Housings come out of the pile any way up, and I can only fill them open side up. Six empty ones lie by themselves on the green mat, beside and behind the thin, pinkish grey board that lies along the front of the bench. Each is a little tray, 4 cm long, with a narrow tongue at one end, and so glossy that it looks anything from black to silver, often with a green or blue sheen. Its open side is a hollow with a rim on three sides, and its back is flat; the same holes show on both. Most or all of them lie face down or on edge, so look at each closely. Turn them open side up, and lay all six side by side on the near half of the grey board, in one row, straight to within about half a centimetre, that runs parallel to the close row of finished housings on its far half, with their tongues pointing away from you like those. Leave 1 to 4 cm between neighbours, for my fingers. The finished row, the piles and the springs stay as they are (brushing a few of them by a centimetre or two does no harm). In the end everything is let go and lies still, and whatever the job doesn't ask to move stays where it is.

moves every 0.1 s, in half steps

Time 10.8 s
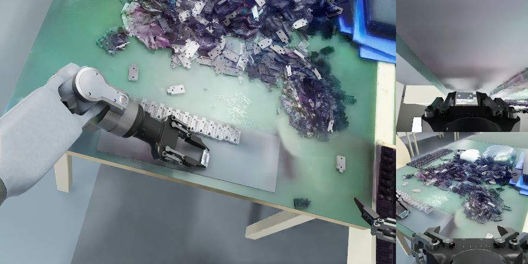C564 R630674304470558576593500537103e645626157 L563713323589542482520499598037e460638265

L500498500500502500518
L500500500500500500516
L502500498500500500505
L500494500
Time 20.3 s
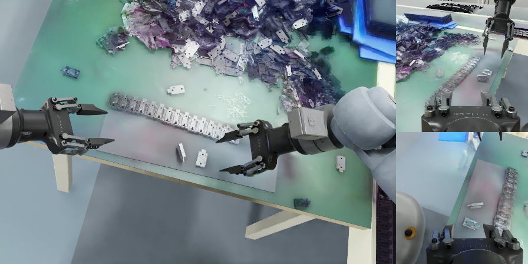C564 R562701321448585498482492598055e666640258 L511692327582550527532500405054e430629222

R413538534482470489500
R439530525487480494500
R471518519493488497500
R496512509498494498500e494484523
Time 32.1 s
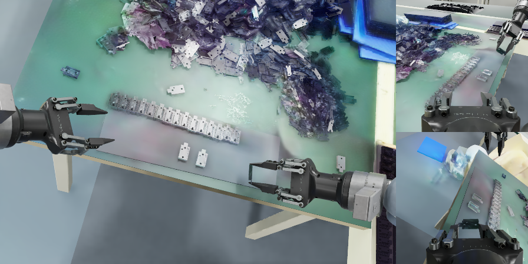C564 R580704314423559525494454589036e690612239 L511692327582550527531500405054e430629222

R450522529440532560490
R455524534444524553490
R462532527447516544490
R480530524466510526490
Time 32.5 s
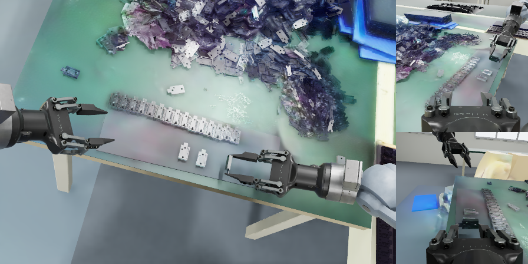C564 R570708319409536519518495598036e681629243 L511692327582550527531500405054e430629222

R492530514484506511490e472542503
R501518506494502503490e485522497
R501510504
R502504502
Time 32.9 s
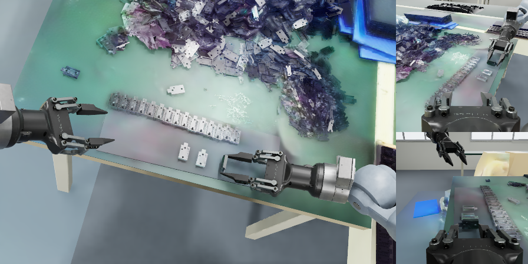C564 R569711320408535519520500598036e678633243 L511692327582550527531500405054e430629222

hold
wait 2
R500498502500500502519
R500498500500500502519
R502500500500502500516 L516504497501504504500
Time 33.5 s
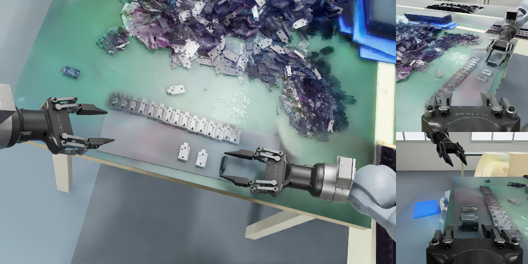C564 R569711320408534519520500598051e678634243 L512692327582551527531500405054e431629223

R500500500500500500505 L534508496501508508500
R502494500 L578514492501516518500
R503490504 L608522489500524524500
R527470505 L633518484500530524500
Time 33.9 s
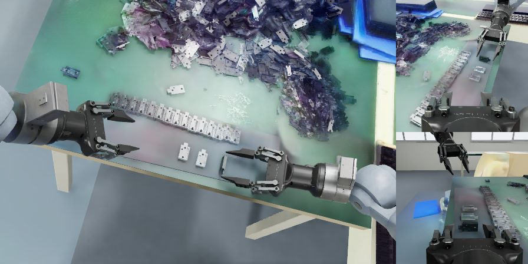C564 R570710320408534518520500598053e679632243 L527697325576562517519503402054e435633231

R548450506 L631522485501532526500
R579440510 L631522485499534527500e572542595
R589438508 L630522487498534525500e585538601
R593442510 L624524490498532523500
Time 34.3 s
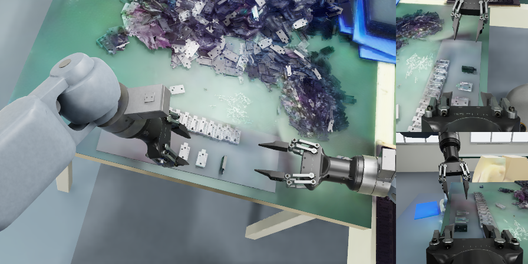C564 R586698322408534518520500598053e686622240 L554703322565576499494503400054e449640250

R589448510 L614528490498530523500
R562466505e517470483 L580520494497522517500
R544482506e510484486 L550514497498514511500
R518494499 L513510506499504506500
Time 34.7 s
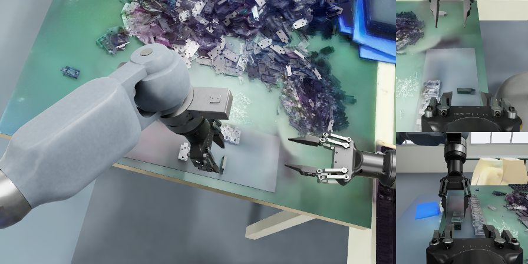C564 R597691323408534518519500598053e689615238 L569706320557582489480501402054e462641264

R510498500 L504504501
L496502501
hold
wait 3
L508512499
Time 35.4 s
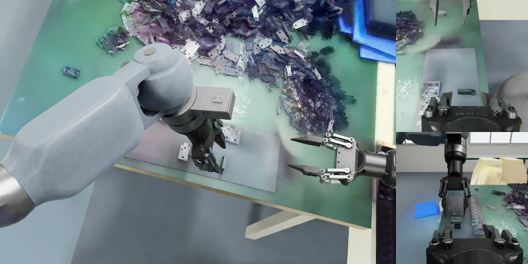C564 R598691323408534518520500598053e690614238 L569707320556582489480500402054e463641265

L515522495
L519528493
L515530493
L509522496
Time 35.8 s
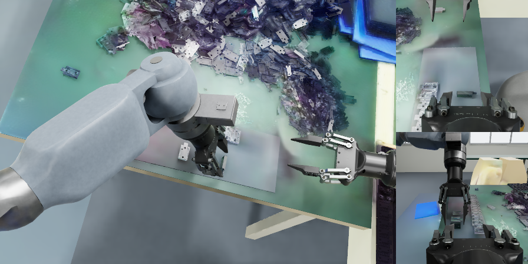C564 R598691323408534518520500598053e690614238 L572711319556582489480500402054e465643265

L506514497
L504508499
L504504499
hold
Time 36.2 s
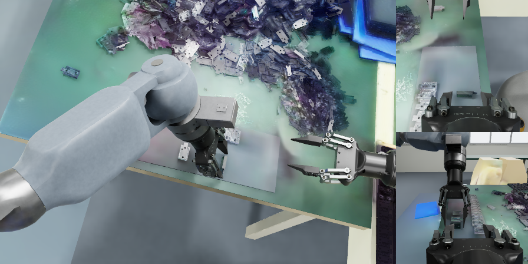C564 R598691323408534518520500598053e690614238 L572712319556582489480500402054e466643264

hold
L502502500500498500460
L502502500500498500460
L502500500500500498460
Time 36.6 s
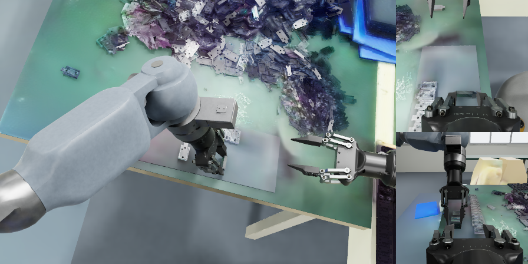C564 R598691323408534518520500598053e690614238 L572713319556582489481500402037e466643264

L502498500500500500464
L500500500500500500464
L500500500500500500464
L500494500504500501490
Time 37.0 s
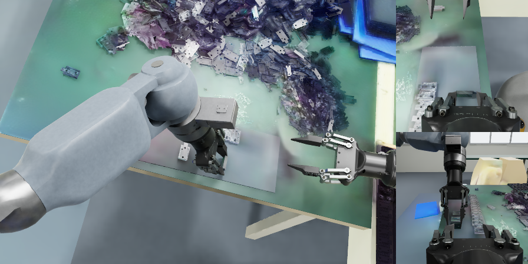C564 R598691323408534518520500598053e690614238 L572713319556582490481501402037e465643264

L500488500507500503490
L500478500527502505490
L498474502548506510490
L505470493567522508490
